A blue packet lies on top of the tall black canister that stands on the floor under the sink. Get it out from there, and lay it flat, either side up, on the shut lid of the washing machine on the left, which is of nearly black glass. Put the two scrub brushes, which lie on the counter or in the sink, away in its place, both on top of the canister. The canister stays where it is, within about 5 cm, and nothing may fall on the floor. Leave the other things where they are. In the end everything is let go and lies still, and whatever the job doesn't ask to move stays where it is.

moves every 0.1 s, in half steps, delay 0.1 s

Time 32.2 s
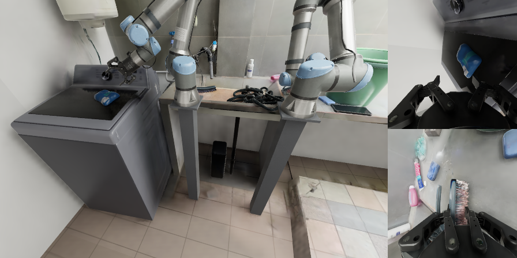C538 R679628519519582554509554416036 L381578470414550492549586514088

hold
hold
R504488501491502506490
R510478499483502513490
R505440503474508519490
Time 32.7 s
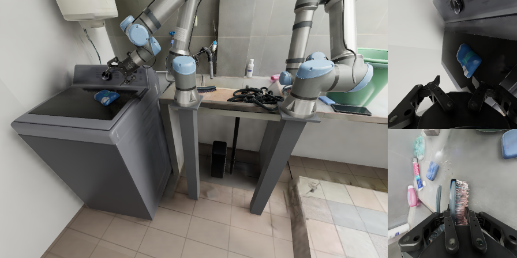C538 R680628519518584551507551414036 L381578470414550492549586514088

R495414503471510522490
R459392501474512519490
R434396493479510516490
R405406486486506510490
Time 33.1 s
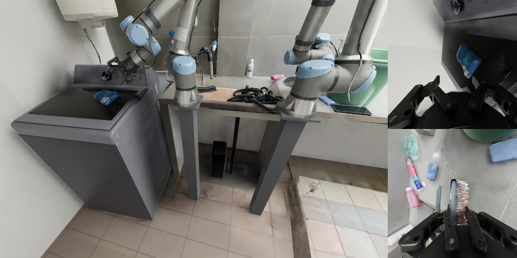C538 R676613519509593535496536407036 L381578470414550492549586514088

R401414487491504506490
R393422485495502505490
R392424483497502505490
R392426481
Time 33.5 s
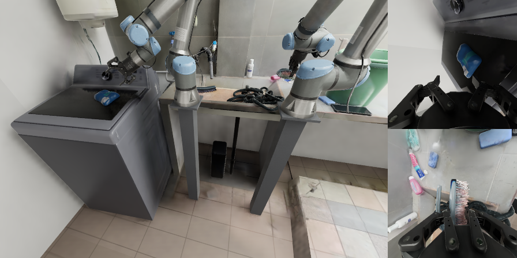C538 R658597516506595529492530405036 L381578470414550492549586514088

R392424481
R392422481502500501490
R392422481
R394424476505500503490
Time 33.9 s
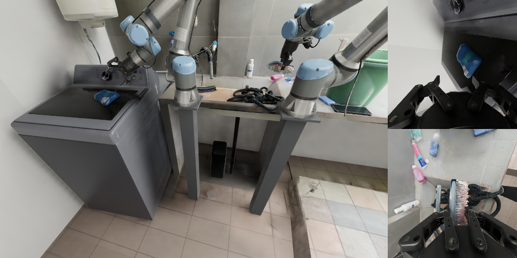C538 R638584512505596529492530405036 L381578470414550492549586514088

R393424473505498503490
R396424466507498504490
R396422466507496504490
R434450478505498503490
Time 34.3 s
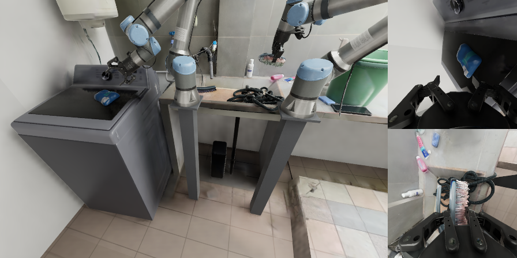C538 R619570506503595532492532406036 L381578470414550492549586514088

R471478491
hold
hold
hold
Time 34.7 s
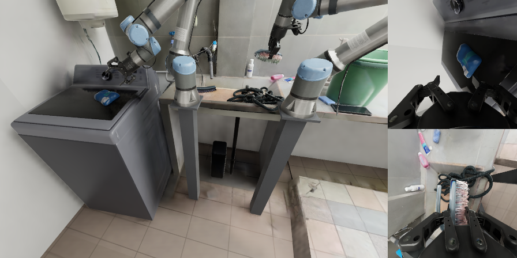C538 R613566504501594534492534406036 L381578470414550492549586514088

R492504500
R469518500498498499490
R434540499493496498490
R400564491489496497490
R374584478488496495490
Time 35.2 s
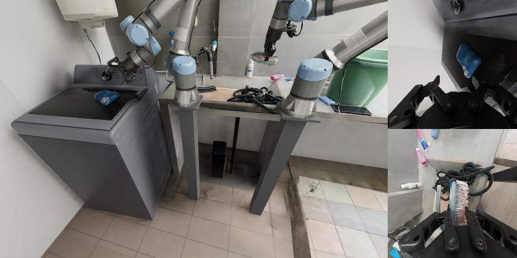C538 R605570504502595532494532405036 L381578470414550492549586514088

R356602458487494491490
R348620433488492487490
R352634409490492484490
R364642387493494483490
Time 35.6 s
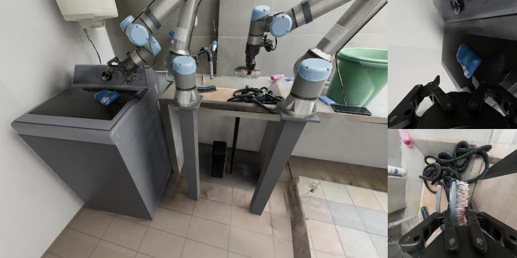C538 R579589496506597524499525403036 L381578470414550492549586514088

R387646371497494482490
R413646360501494481490
R443642356505492480490
R470634363509492481490
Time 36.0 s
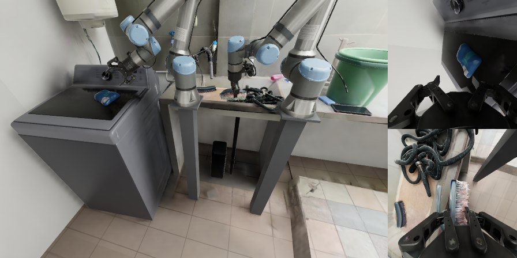C538 R559615472516596524506523403036 L381578470414550492549586514088

R494620375514492484490
R511606394515492486490
R523588415516494490490
R527570437514494492490
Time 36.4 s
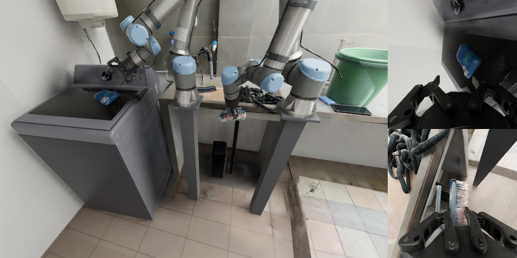C538 R558637450524591533513530406036 L381578470414550492549586514088

R524550456511496495490
R516530475507496496490
R510514489
R503504497
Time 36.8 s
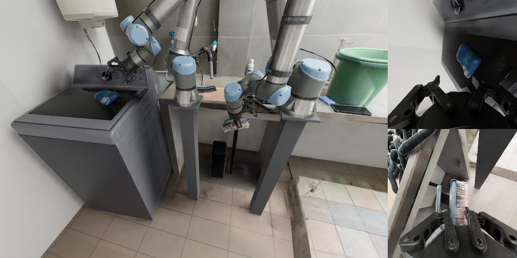C538 R561645443526588539517536408036 L381578470414550492549586514088

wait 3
R497504503501502502490
R481516507
R459536515499504504490
R436558525499506504490
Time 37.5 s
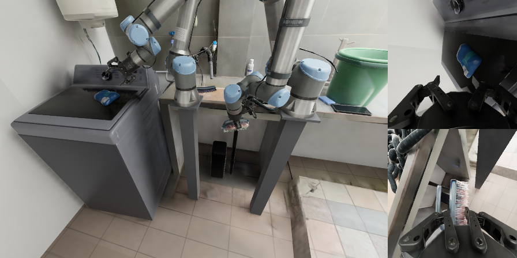C538 R559647443526588539516536408036 L381578470414550492549586514088

R426580540499508504490
R420600557500508506490
R422622579500510506490
R431642599502512508490
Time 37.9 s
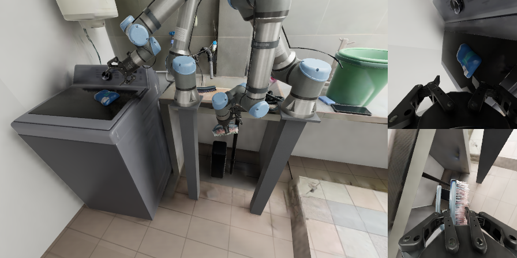C538 R546662451525589538510536407036 L381578470414550492549586514088

R448658615504512507490
R474668627506512507490
R499674635505512505490
R525674634505512505490
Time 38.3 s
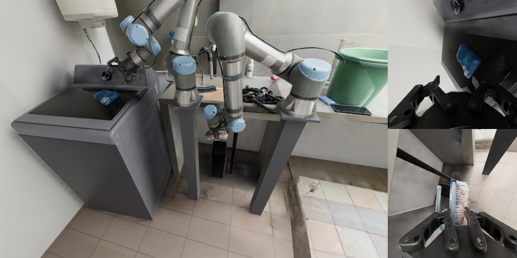C538 R537691472523590538501539408036 L381578470414550492549586514088

R550668627505512505490
R570654614507512502490
R578634597507510502490
R574610576506508500490
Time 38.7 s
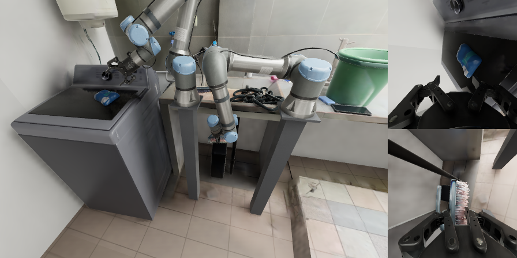C538 R546721494524589540494542410036 L381578470414550492549586514088

R564582553504506501490
R541550530
R520522513
R505506505
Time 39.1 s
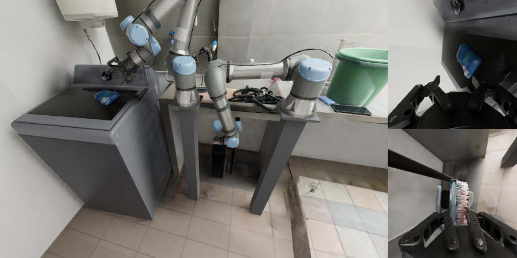C538 R556735503525588541490544411036 L381578470414550492549586514088

hold
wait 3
R498508507
R493534529502504499490
R486566557506508498490
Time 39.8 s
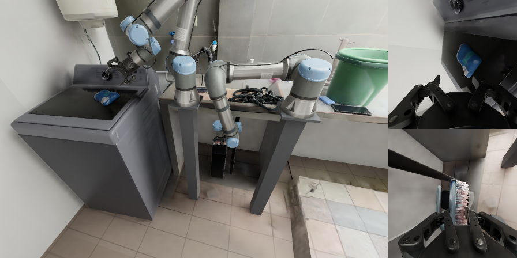C538 R556736505525588541490544411036 L381578470414550492549586514088

R486592587507512496490
R491604606509514494490
R498606616509516494490
R506598616509514494490
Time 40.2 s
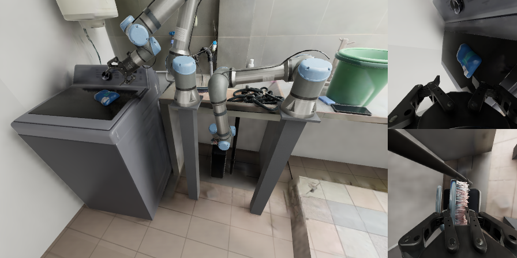C538 R553753521530585543485549414036 L381578470414550492549586514088

R516582606507514494490
R519562586505510495490
R516538554503508497490
R508516523
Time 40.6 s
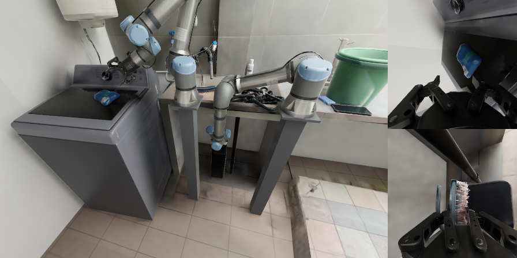C538 R555767539536582544480553418036 L381578470414550492549586514088

R503504505
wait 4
R500502500
R500504500
R500506500
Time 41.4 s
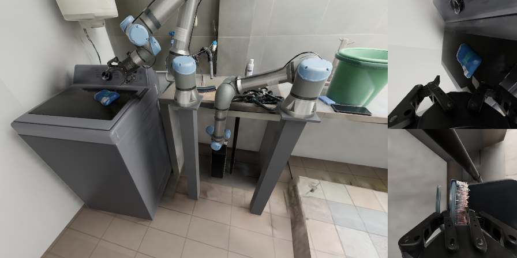C538 R556768540537582544479553418036 L381578470414550492549586514088

R500506500
R500506500
R500506500
R500506500
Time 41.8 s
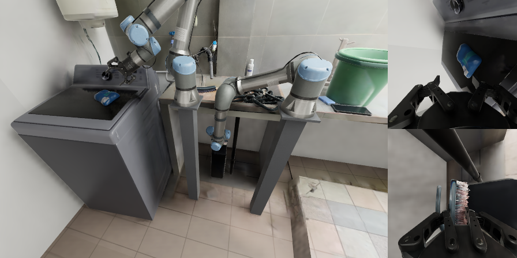C538 R556769541537582544479553418036 L381578470414550492549586514088

R500504500
R500504500
R500506500
R500506500
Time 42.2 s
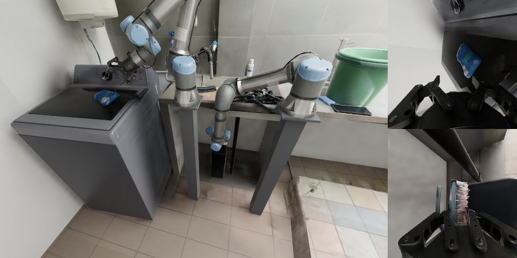C538 R556770541537582544479554418036 L381578470414550492549586514088

R500506500
hold
R500504500
R500504500
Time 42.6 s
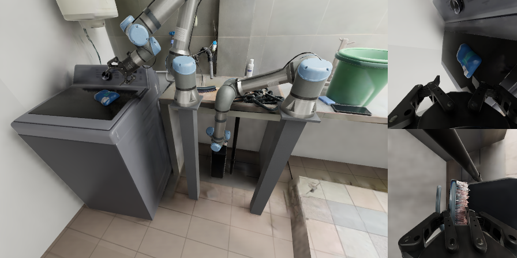C538 R556771541537582544479554418036 L381578470414550492549586514088

R500506500
R500506500
R502506499
R500500500
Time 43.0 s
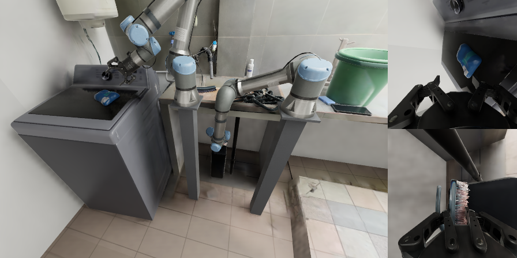C538 R556772541537582544479554418036 L381578470414550492549586514088

R500500500
R500498500
hold
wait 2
R498498499500500500524
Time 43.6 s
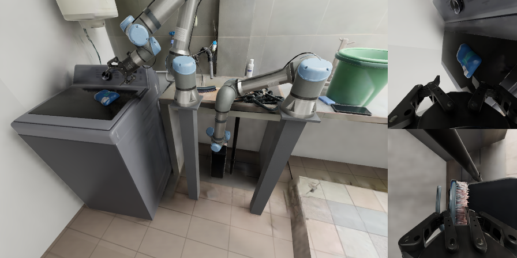C538 R556772541537582544479554418036 L381578470414550492549586514088

R498496499500500500524
R498496499500500500524
R496494499500500500520
R490488494500500500507
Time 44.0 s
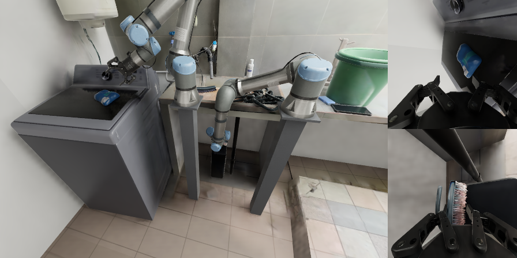C538 R556772541537582544479554418056 L381578470414550492549586514088

R487480489
R480464480
R477452475
R468438459
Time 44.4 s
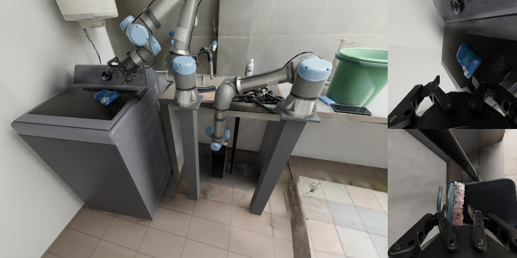C538 R554767538538582544479553418059 L381578470414550492549586514088

R465432447
R475454461
R488480485
hold
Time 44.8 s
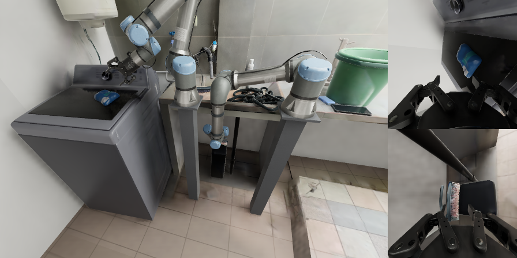C538 R550757531538582544479553418059 L381578470414550492549586514088

hold
hold
hold
R496478478500494500528
R493454456498490501528
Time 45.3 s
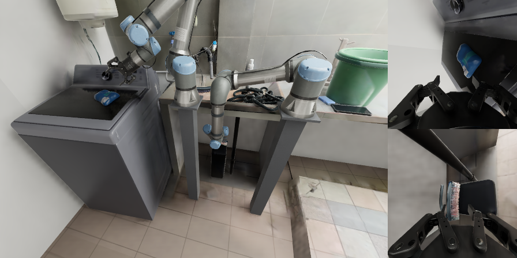C538 R549757531537582544479554418059 L381578470414550492549586514088

R486426425496484501528
R481416412494484502516
R480410400491484505500
R478410402489486505500
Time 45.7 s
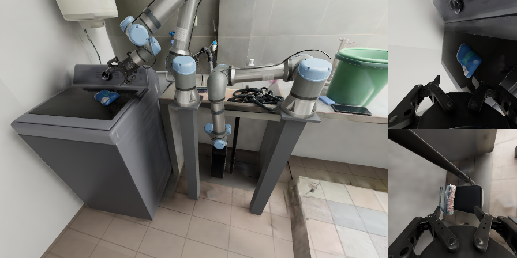C538 R547745517533583545487551415087 L381578470414550492549586514088

R480408402485488506500
R479406404485488504500
R482404408483490505500
R481402412481492507500
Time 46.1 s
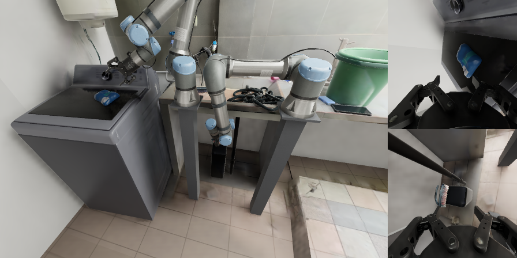C538 R544728500527588539492543410087 L381578470414550492549586514088

R481398414479492508500
R482396416479492508500
R482392418479492508500
R483392422477494508500
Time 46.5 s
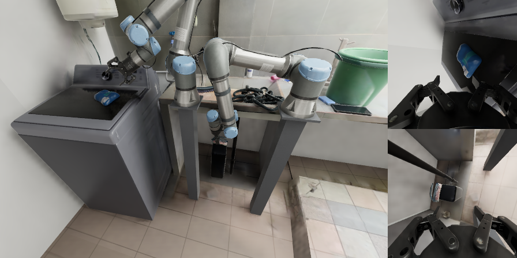C538 R541710484521593529495530405087 L381578470414550492549586514088

R482388426477494508500
R483386430476494511500
R481382437476496511500
R479380444474496511500
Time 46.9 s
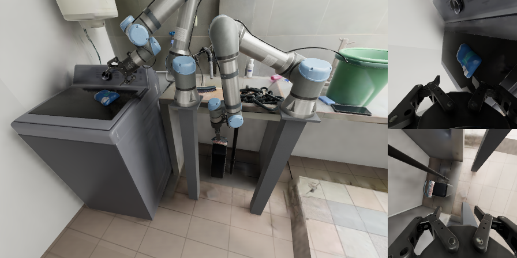C538 R538689470515598515497516401087 L381578470414550492549586514088

R476376455474496511500
R476374463474498513500
R473370476475500515500
R474368486475500515500
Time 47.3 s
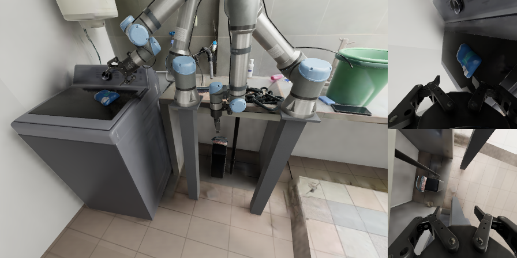C538 R534667462507600499498499400087 L381578470414550492549586514088

R477368506476502517500
R478370520476504517500
R482376542476506517500
R480380557476506519500
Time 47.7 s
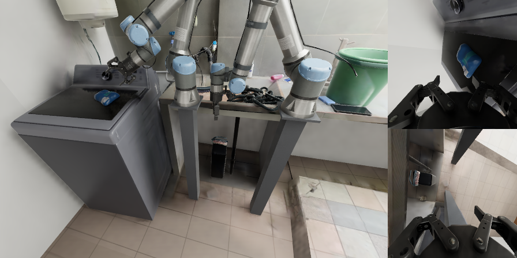C538 R529643463497599483498483401087 L381578470414550492549586514088

R486392578476508519500
R490402587478510518500
R498412602477512516500
R503418605477512516500
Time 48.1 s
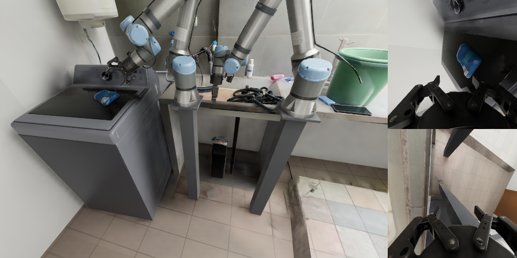C538 R527624477485594469495468405087 L381578470414550492549586514088

R508422610476512519500
R512422607476512519500
R508450570487508512500
R504480530495504505500
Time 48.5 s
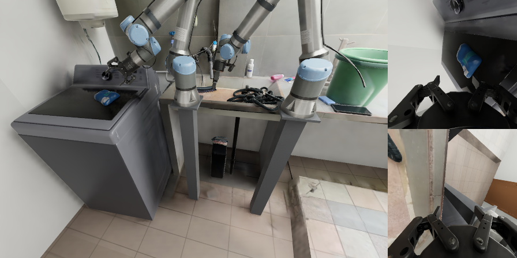C538 R528610496472586458493454412087 L381578470414550492549586514088

hold
hold
hold
hold
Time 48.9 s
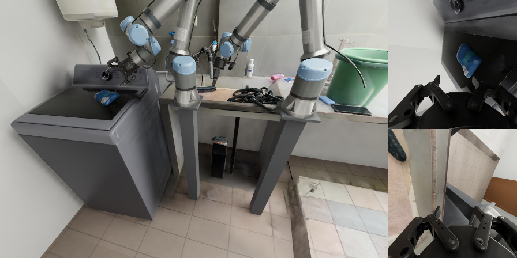C538 R528608498470585457493453412087 L381578470414550492549586514088

R499502504
R493508519503498495500
R481516544506496490500
R471526570511494487500
R463534588514492484500
R462540605517490479500
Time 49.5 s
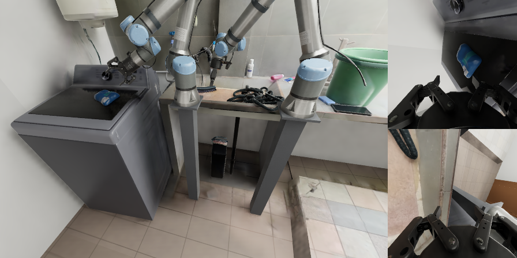C538 R525612507477589460492457410087 L381578470414550492549586514088

R459544619520488474500
R458548629521488472500
R459550633521486472500
R462550638521484470500
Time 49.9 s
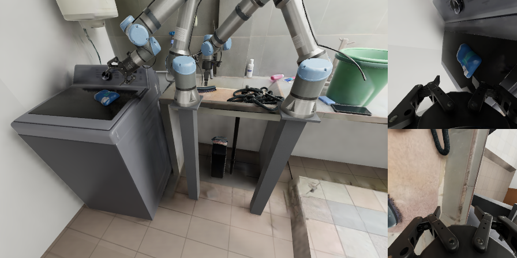C538 R518620529494595471493470405087 L381578470414550492549586514088

R468548637523482469500
R476544635522480467500
R481540629520480468500
R485536622518480468500
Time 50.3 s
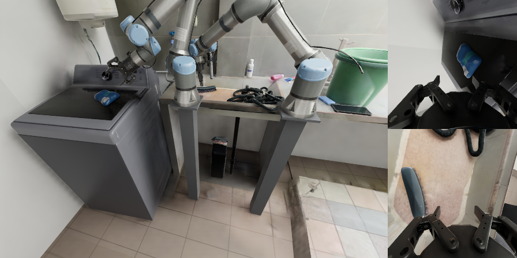C538 R513629554516597485499485401087 L381578470414550492549586514088

R489532613519482470500
R493526599518482473500
R496522586514484474500
R499516573511484478500
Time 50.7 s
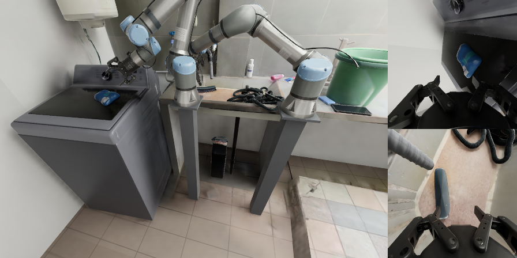C538 R511634574536593499509495400087 L381578470414550492549586514088

R499514558509488481500
R501508541507490488500
R500506525504494491500
R499502511
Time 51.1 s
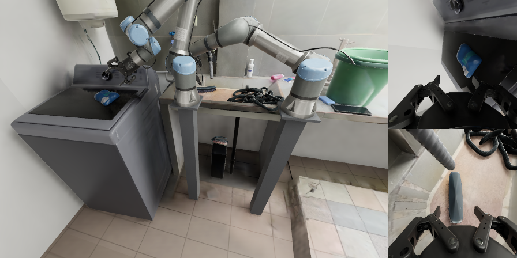C538 R511636584546589507516500401087 L381578470414550492549586514088

hold
hold
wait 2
R517534502
R552594503
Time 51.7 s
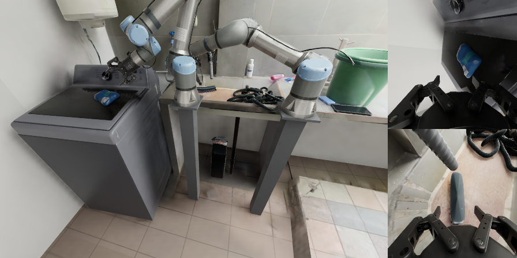C538 R511637585547588507517500401087 L381578470414550492549586514088

R571618502
R551576503
R517522502
hold
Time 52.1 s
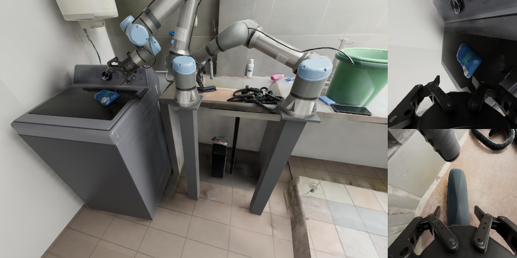C538 R520652586547588508517500401087 L381578470414550492549586514088

hold
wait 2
R502500501500498500460
R502500499500498500460
R500500500500500500460
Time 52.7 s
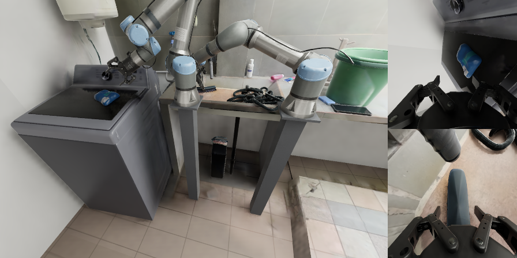C538 R520653586547588508517499402080 L381578470414550492549586514088

R498496501501500502460
R498498501501500502460
R502502499500500500460
R500500500500500500460
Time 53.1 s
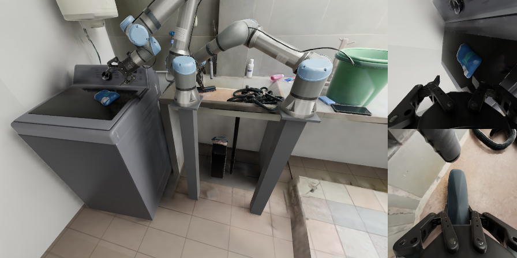C538 R520652586546588508517500402049 L381578470414550492549586514088

R500500500500500500460
hold
hold
hold
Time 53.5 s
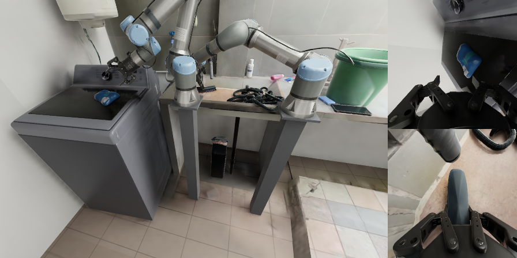C538 R520652586546588508517500402049 L381578470414550492549586514088

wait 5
R503482487502504508490
R503464474502508516490
R513442441500516523490
R521434416495520522490
R529428397493520519490
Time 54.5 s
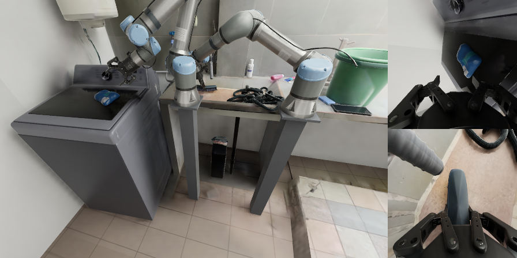C538 R522646579538592505511501401049 L381578470414550492549586514088

R527428400494518516490
R525428398493518514490
R523428399493518512490
R520428397492516510490
